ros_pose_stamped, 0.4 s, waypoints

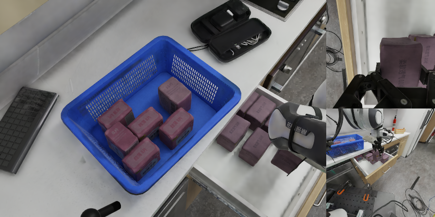R 488 -129 16, -1 0 -100, 61 79 0, 63. Camera 146 204 851, 49 5 -87, 3 -100 -4
pose: {position: {x: 0.4875, y: -0.1287, z: 0.0157}, orientation: {x: -0.324, y: -0.946, z: 0.000, w: 0.003}}
gripper: {position: 0.0627}

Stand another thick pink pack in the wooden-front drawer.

pose: {position: {x: 0.4897, y: -0.1255, z: -0.0871}, orientation: {x: -0.339, y: -0.941, z: -0.006, w: -0.003}}
gripper: {position: 0.0223}
